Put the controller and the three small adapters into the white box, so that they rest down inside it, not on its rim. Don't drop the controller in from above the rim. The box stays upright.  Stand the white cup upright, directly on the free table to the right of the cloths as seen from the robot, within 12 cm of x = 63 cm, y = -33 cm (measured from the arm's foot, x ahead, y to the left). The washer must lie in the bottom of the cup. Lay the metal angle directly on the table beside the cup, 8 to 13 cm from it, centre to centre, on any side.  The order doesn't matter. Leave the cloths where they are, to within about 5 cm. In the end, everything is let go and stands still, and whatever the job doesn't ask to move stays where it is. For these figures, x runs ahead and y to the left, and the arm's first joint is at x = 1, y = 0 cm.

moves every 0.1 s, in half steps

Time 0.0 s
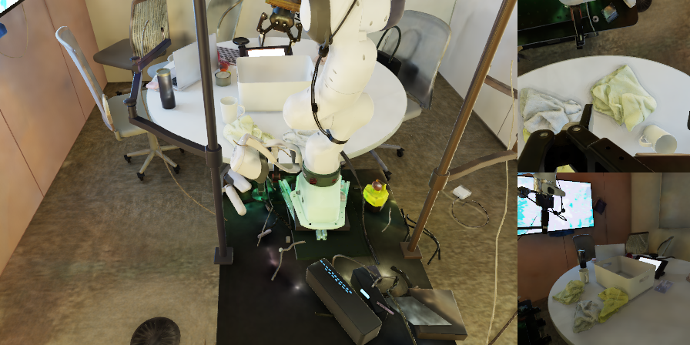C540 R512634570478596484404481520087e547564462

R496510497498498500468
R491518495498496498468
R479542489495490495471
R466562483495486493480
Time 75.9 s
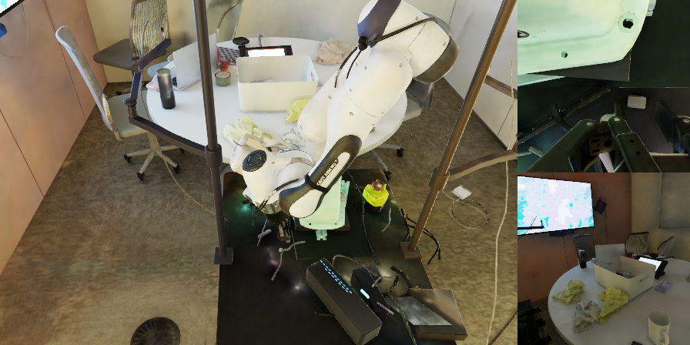C540 R520730449529594515505514401035e575576449

R502516498495500495500
R502524498493502493500
R501528494493502493500
R497524490493502495500
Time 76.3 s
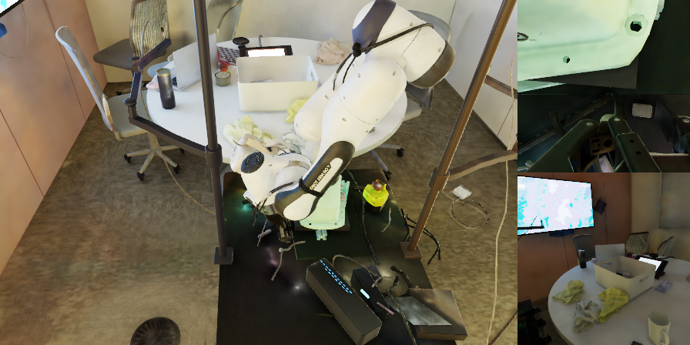C540 R522733451533594514505513401035e572577445

R494520487494500497500
R492518487e494516473
R491516489e503520476
R491512493
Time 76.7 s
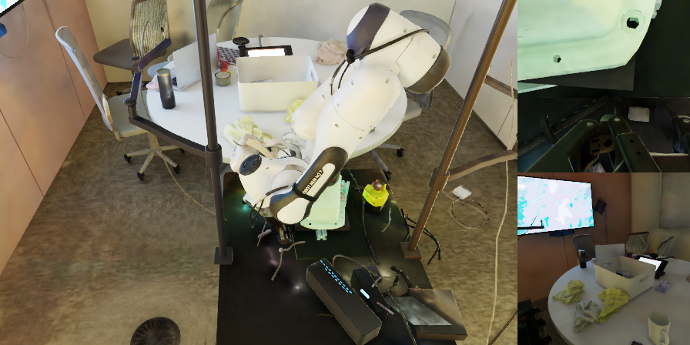C540 R522736450535593511504510401035e568579441

R491506495
R491504495
R491502493
R493500493
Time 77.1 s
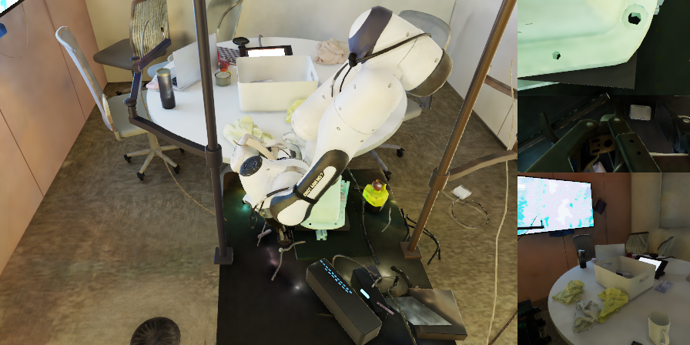C540 R521737450534593511505510401035e569580440

R495500493
R497500495500500500464
R498500498500500500464
R500500500500500500467
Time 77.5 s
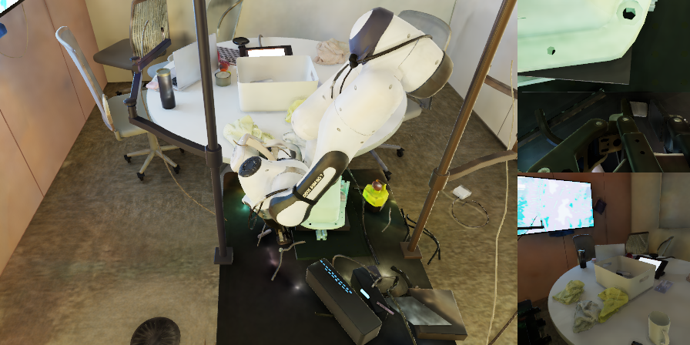C540 R521737449534593511505510401021e570580439

R500500502500500500476
R500500502500500500481
R500500502500500500481
R500490500500500500481
R500480498
R507466491500490498490
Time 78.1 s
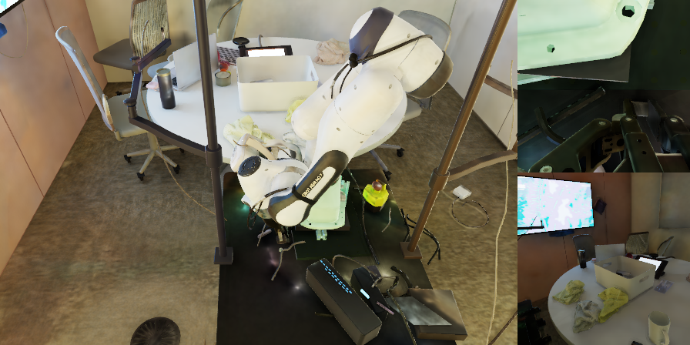C540 R520736449533594511505510401019e570580440

R516454486501482494490
R535446479502466488490
R552444471502454482490e536466574
R561434468503440480490e541470580
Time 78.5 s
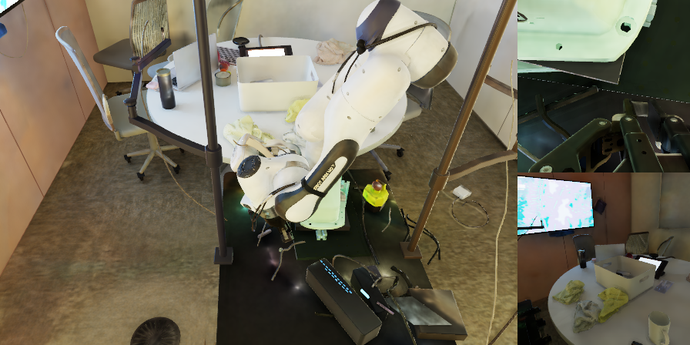C540 R523729445536592517524508403019e575577447

R561428464503430478490
R555416469501422478490
R550408477499420478490
R538394491497418477490
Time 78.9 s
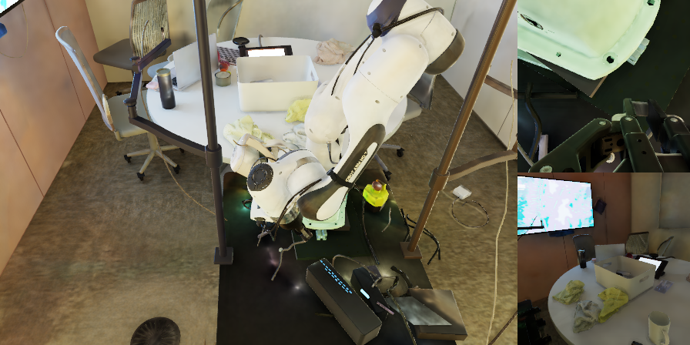C540 R531718439537588531559503419019e582575458

R527382506497418479490
R508364527496422483490
R494352546496426487490
R472336573495438493490
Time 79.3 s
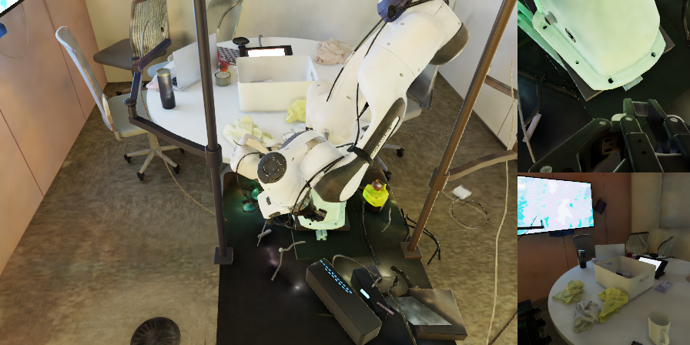C540 R534699441534584542584492447019e592576472

R457328593492448497490
R442330615490464501490
R434336630488474502490
R427358651486488502490
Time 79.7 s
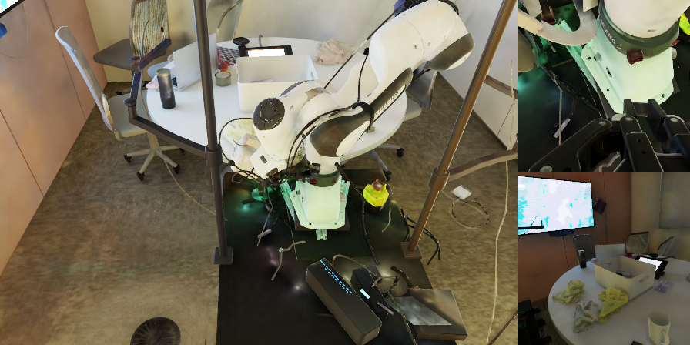C540 R526673456528586543593488464019e604584485

R423378665486498502490
R421412681484512502490
R417438693484522500490
R418474701482536500490
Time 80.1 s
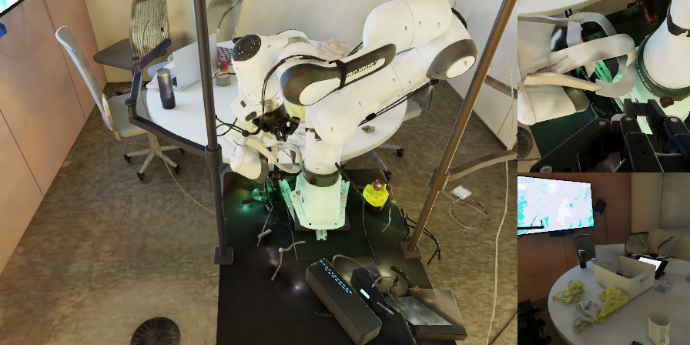C540 R513657481528590534591487461019e608588484

R416498702480544497490
R414528700480552497490
R412548698480556495490
R416560698481558491490
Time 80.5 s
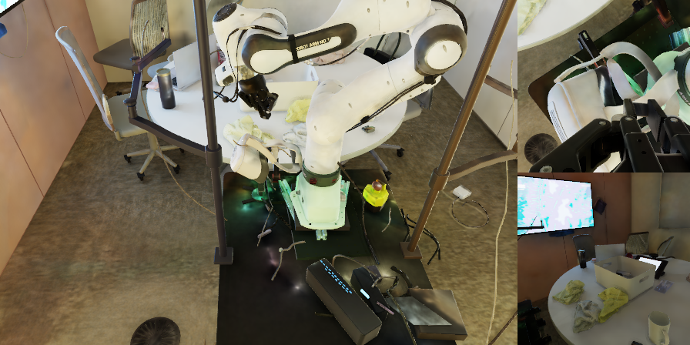C540 R502659509530594517579485440019e597580473

R418564703481558489490
R429564710485556490490
R438566718487554490490
R455564726493548493490
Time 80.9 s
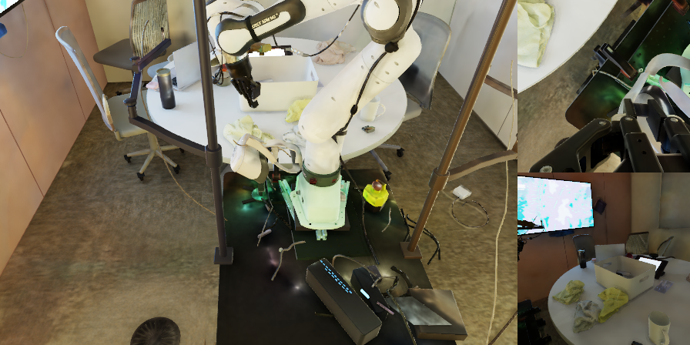C540 R494665537531595499559480422019e570565477

R467564730497544494490
R484562732501538494490
R495560731505534495490
R508558733509530495490
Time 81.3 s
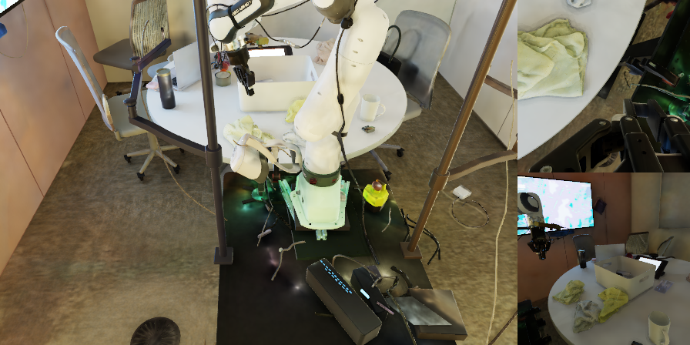C540 R492671568528596492541481411019e549561492

R519556733510526497490
R529554732512524498490
R535554731514522498490
R541554728514520498490
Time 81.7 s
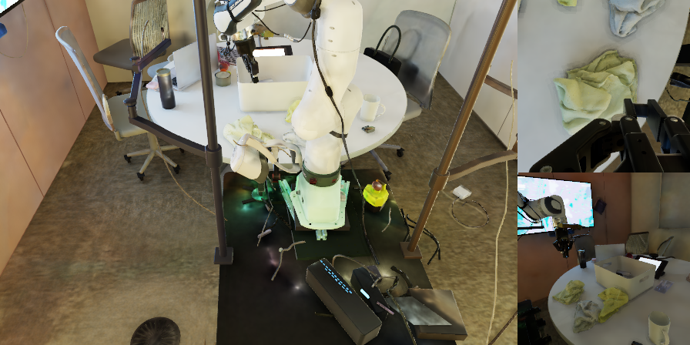C540 R497674600525597495529488405019e536564508

R542554724516518500490
R542554724516516500490
R544556724516516500490
R544556726516516500490
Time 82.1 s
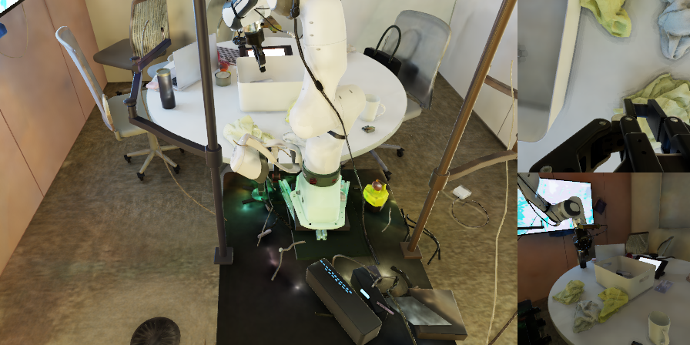C540 R505677631522597502521497402019e529571524

R545560728516516502490
R543574720516514500490
R541590714516514500490e456646645
R535618688514512500490e463656636
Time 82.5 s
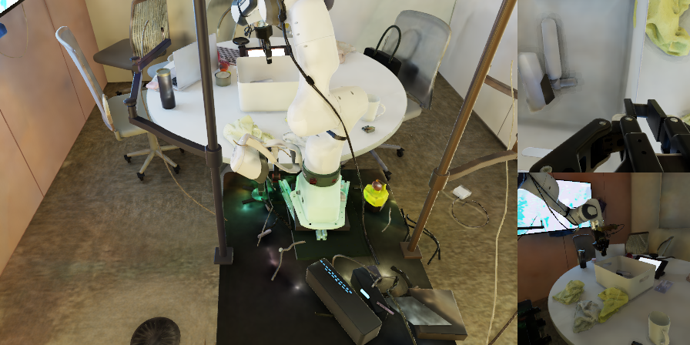C540 R513682659519598508512505401019e525584541

R528638667512508498490
R522662636511506495490
R517678613509504495490
R511688584507502495490
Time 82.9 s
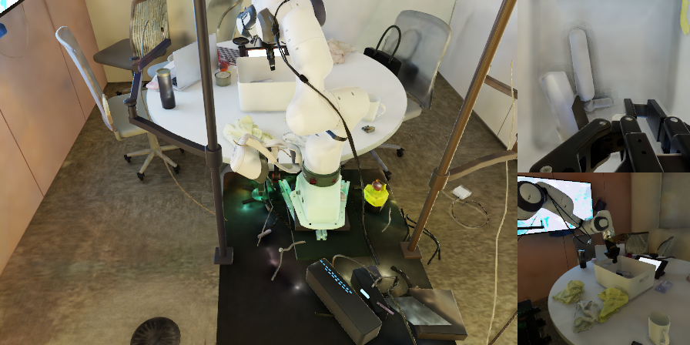C540 R517697675518598511507509401019e523600554

R507690566505500495490
R502676547
R499660536
R496632528
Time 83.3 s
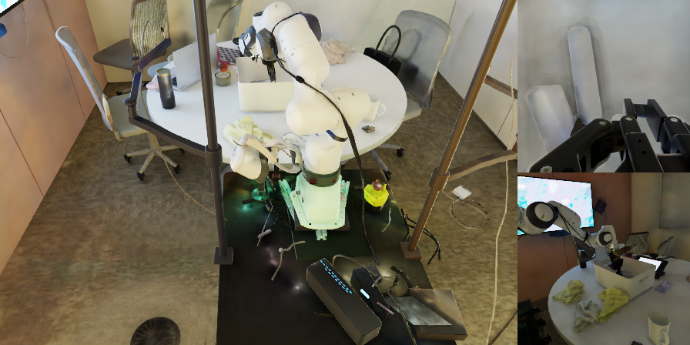C540 R519722682520597511508510401019e523618562

R495610524
R496592518
R494582515
R494574511
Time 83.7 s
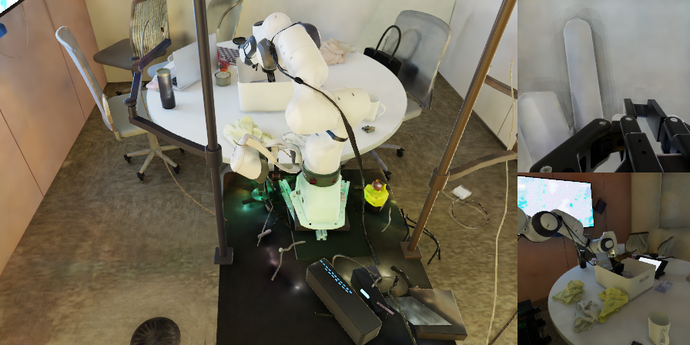C540 R519730684520597511508510401019e523626564

R495568507
R493558505
R494548503
R494542503
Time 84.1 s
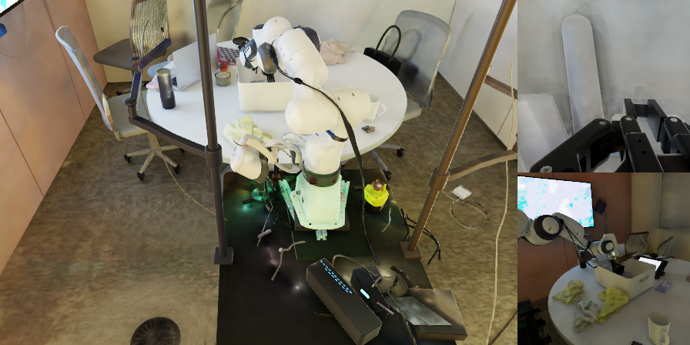C540 R519734684520597512509510401019e524630565

R494538501
R496538499
R496540497
R496536499
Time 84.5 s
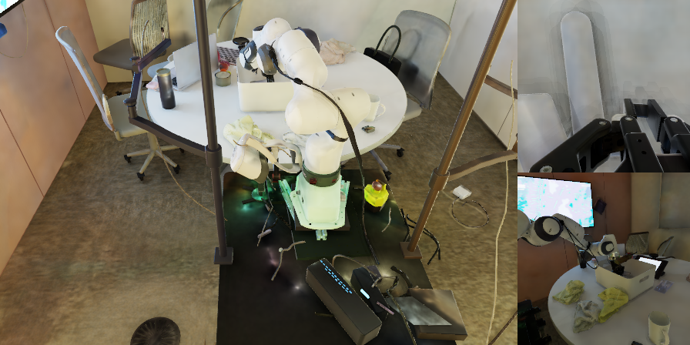C540 R519737684520597512508510401019e524631565

R498526500
R498512502
hold
R500492502
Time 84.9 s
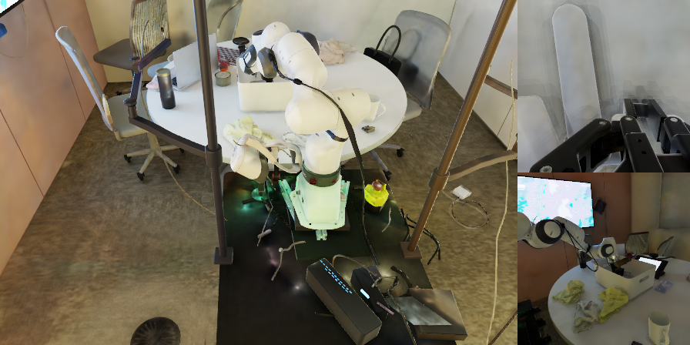C540 R518740685520597513508511401019e523634566

R502490500
R503494496
R505496495
R505498495
R505498495
R505498495
R505498495
R505498495
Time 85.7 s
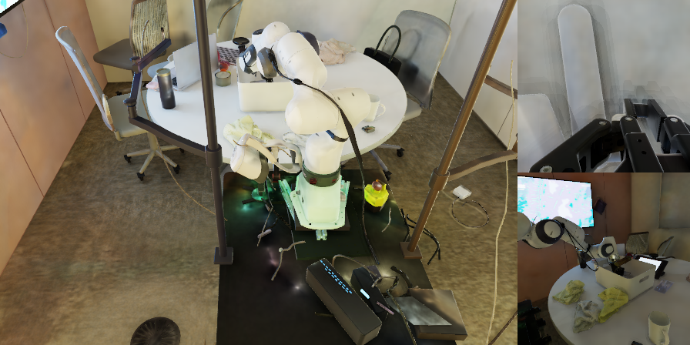C540 R518739685520597513508512401019e523634566

R503498494
R503498494498500500514
R501498494498500500512
R501498496498500500512
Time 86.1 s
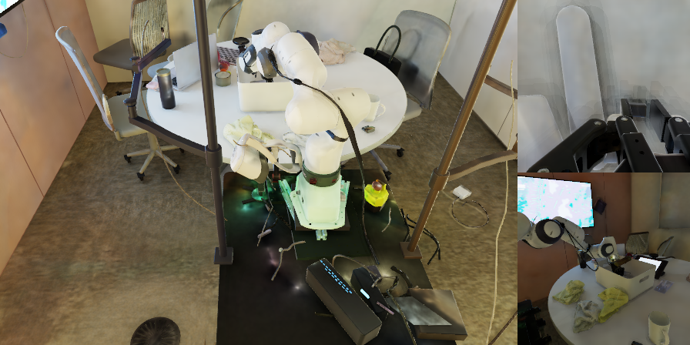C540 R518739685520597513508511401028e523634566

R501496496498500500506
R500496498
hold
hold
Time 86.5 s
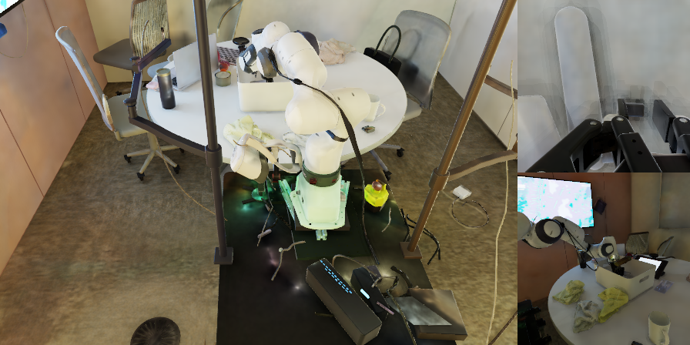C540 R518739685520597512507511401031e523634566

hold
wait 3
R500490500
R498480500
R497448495
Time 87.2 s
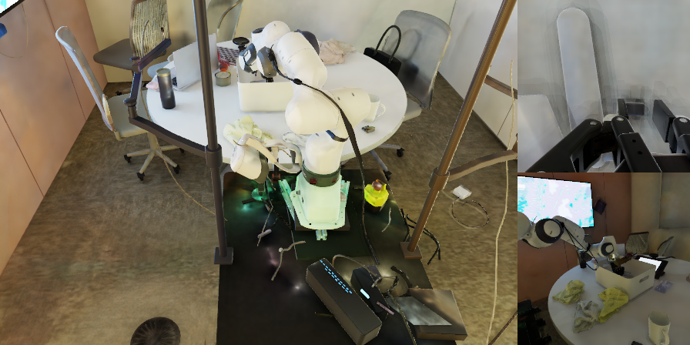C540 R518738685520597512507511401031e523632565

R493418493
R489376480
R484344468
R480324443498498500500
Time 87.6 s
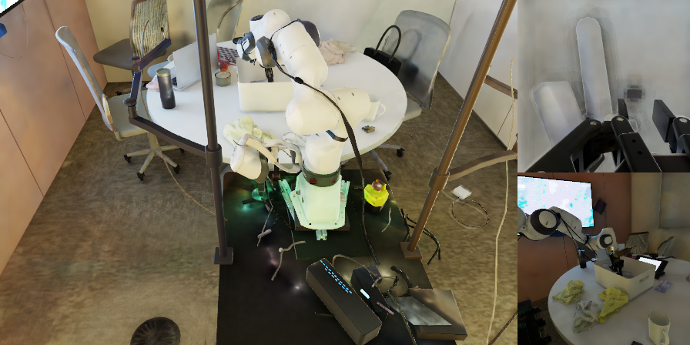C540 R516721685521597513507512401031e522621562

R475318420496496499500
R471332387492490499535
R471348361490486497535
R467378330487478494532
